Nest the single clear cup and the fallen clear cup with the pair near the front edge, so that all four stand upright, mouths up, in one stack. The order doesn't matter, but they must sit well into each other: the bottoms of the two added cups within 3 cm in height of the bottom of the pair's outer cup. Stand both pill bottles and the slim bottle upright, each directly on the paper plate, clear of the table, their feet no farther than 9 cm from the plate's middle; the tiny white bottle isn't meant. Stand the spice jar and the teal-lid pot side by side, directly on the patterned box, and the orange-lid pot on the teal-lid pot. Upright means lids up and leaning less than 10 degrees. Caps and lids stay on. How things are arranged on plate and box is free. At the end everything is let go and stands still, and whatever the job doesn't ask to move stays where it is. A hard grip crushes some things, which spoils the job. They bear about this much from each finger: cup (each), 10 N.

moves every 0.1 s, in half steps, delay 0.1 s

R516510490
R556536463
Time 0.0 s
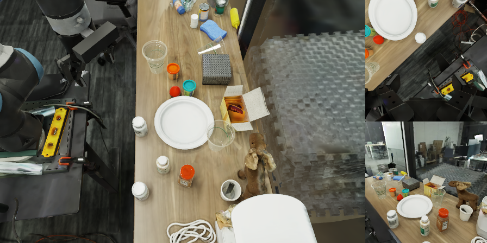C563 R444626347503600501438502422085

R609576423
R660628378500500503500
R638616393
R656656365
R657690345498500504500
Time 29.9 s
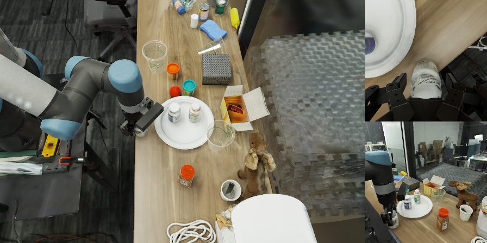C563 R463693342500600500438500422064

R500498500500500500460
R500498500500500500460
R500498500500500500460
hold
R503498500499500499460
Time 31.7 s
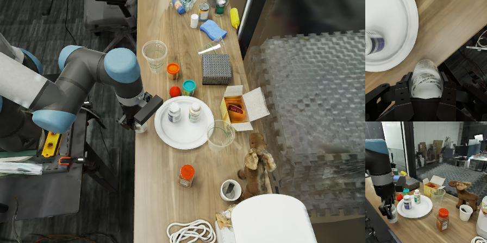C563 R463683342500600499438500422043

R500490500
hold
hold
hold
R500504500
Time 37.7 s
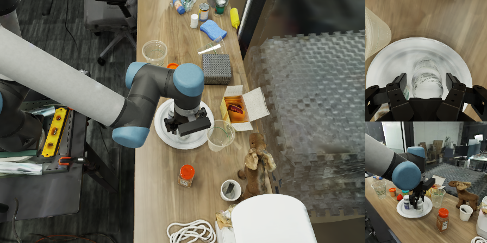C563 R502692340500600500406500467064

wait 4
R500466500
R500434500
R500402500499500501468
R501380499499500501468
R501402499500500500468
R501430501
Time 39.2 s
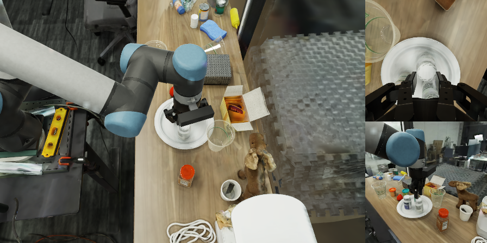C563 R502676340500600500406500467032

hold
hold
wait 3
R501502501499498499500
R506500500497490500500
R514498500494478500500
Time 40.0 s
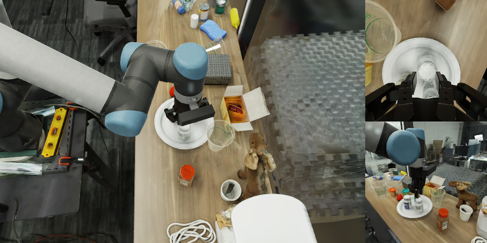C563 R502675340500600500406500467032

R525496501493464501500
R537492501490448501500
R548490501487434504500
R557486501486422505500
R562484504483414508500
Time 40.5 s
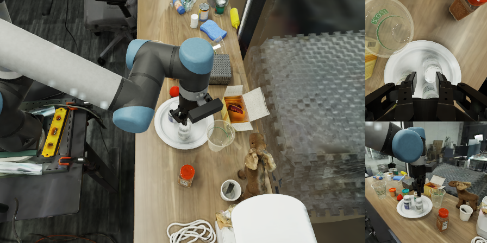C563 R506674340500600496414498448032

R568484507481406509500
R572482509480402511500
R573482510481400512500
R572482512480402514500
R569484514481404515500
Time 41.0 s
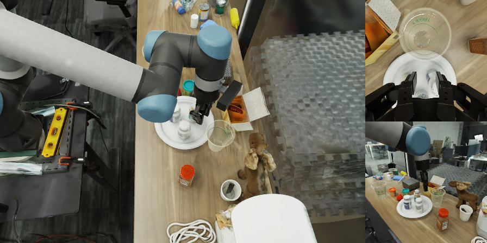C563 R516671341500599486449488415032

R565484516481410515500
R559486516483418517500
R551488515486430514500
R539492512487442512500
R528494509491458511500
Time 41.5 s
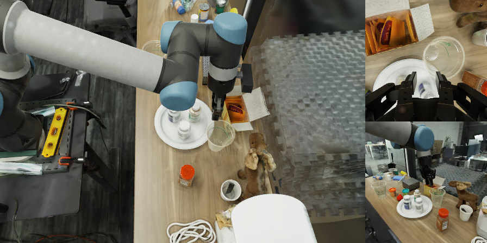C563 R526668343502597477492477403032

R518498505494472508500
R511502503497484506500
R506504500499492501500
R503504500
R500504500
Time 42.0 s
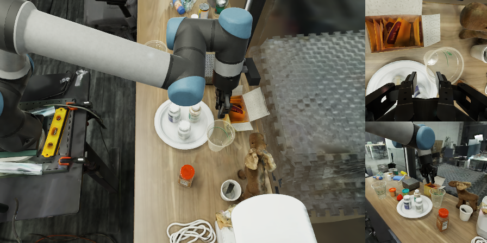C563 R529667344502597474507474404032

R500504500
R499504501
R499504501
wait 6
R500526492
R501574477
R499598470
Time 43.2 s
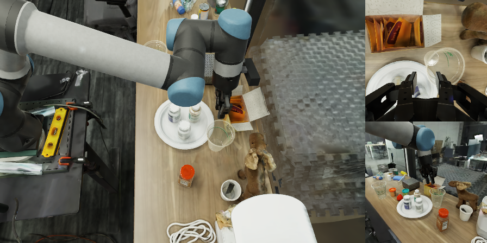C563 R529669344502597474507474404032

R499586473
R499562479
R500534486
R500518492
R500506494
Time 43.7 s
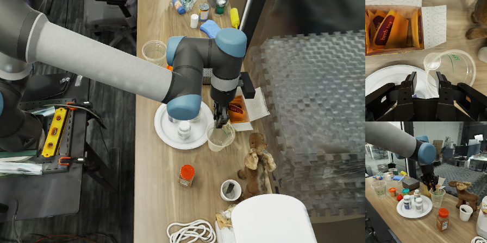C563 R529680341502597474507474404032

hold
R500494500
R500492500
R500492503
R501492501
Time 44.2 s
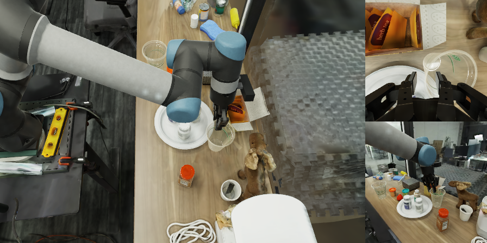C563 R529681340502597474507474404032

R501492501
R501492501
R501494501
R501496501
hold
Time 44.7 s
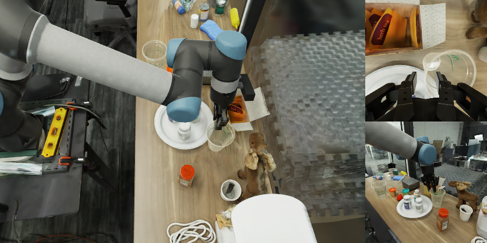C563 R529680340502597474507474404032

hold
hold
hold
R500500500500500500474
R500502500500500500474
R500502500501500501474
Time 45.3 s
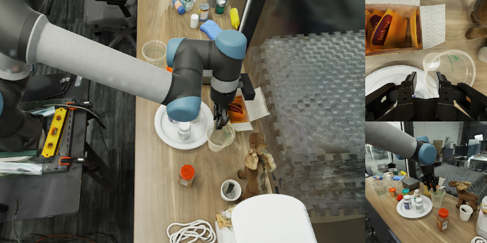C563 R529680341502597474507474404032

hold
R500502500499500501489
hold
hold
hold
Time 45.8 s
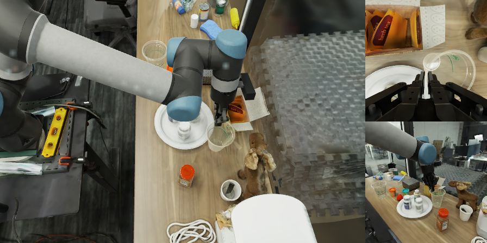C563 R529680341502597474507474404007

hold
hold
hold
hold
R500498492489500500500
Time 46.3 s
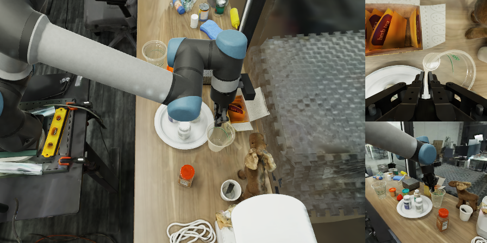C563 R529680340502596474507474404007

R500496480476500498500
R502490470476500498500
R502486465482500498500
R502472465487500498500
R502462468
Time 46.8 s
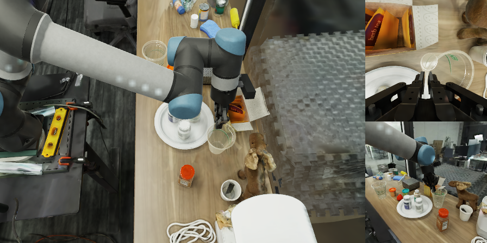C563 R529679338502594465507465407007

R502432476
R500406483
R500384489
R500370492
R500364494
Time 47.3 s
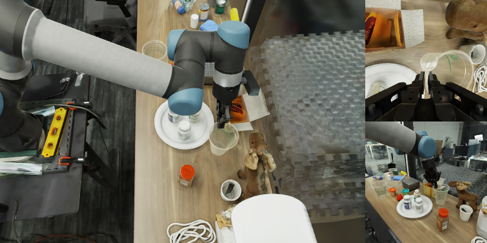C563 R529670335502593463507463407007

R499360496
R499390496
R499422496
R499450496
R499470496
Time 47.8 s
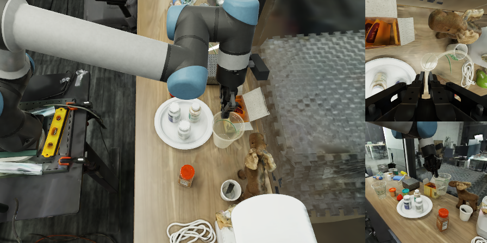C563 R529654335502593463507463407007

R499482496
R499488496
R500494497
hold
hold
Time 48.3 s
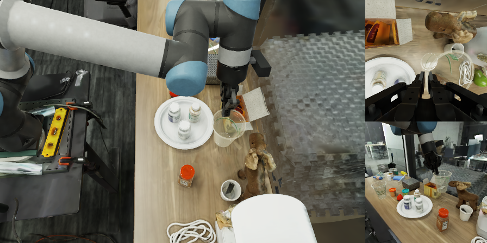C563 R529650334503593463507463407007

hold
R500504500
R500504500
R500504500
R499504501
R499504501
R499504501
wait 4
R498500513
R492500544503502500500
R479498591503506500500
R461496650506510500500
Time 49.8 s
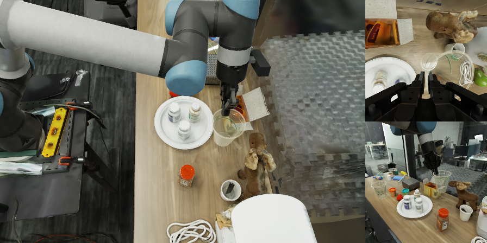C563 R529651335503593463507463407007

R439492702506514500500
R413488748506516500500
R424488702504514499500
R401486721503516500500
R378484735503518500500
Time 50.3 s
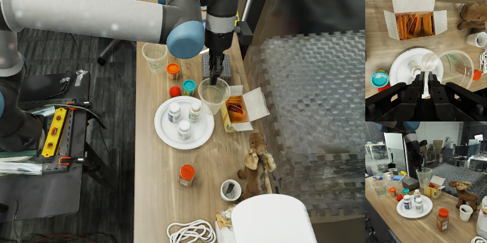C563 R522651361500594466501466406007

R396486687501514501500
R373484703500516500500
R352482707499518501500
R379484663497514500500
R362482668496516501500
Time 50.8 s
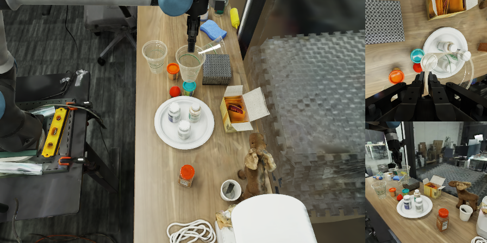C563 R506649392497594467494466406007

R355480658494516500500
R349480652494516500500
R358480632494514500500
R387484599496510498500
R423488565496508498500
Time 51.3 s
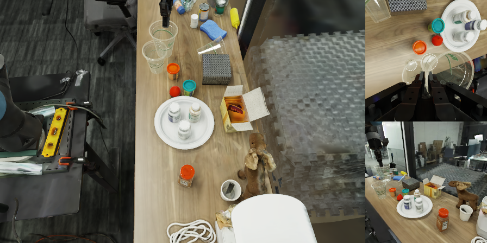C563 R482647418494593464485464408007

R452490537
R474492519
R487494510
R493494504
R496494501
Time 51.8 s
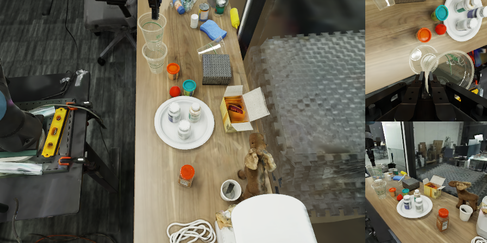C563 R475646424493593463483462409007

R499494501
R500496500
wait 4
R504532502
R508602503
R508670503
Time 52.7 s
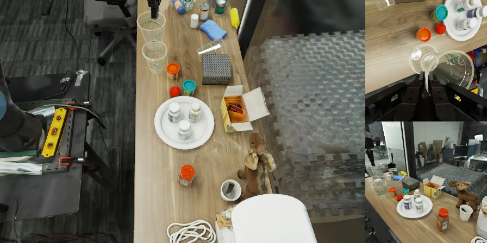C563 R475646425493593463482463409007

R504690502
R501656499
R497606497
R497562497
R497536497
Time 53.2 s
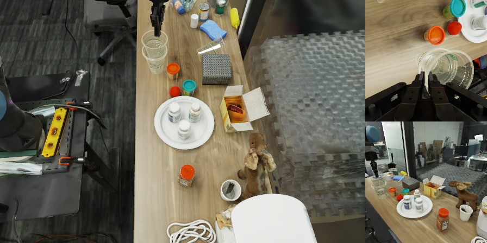C563 R476667425494593464482463409007

R497522497
R497516497
R497512497
R499508499
hold
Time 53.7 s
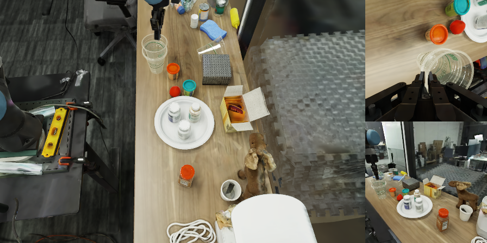C563 R475670425494593463482463409007

hold
hold
R501496499
R500496500
R500496500
R500496500
R500496500
R501496501
R501496501
R501496501
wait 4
R500500500500500500529
R500500500501500501529
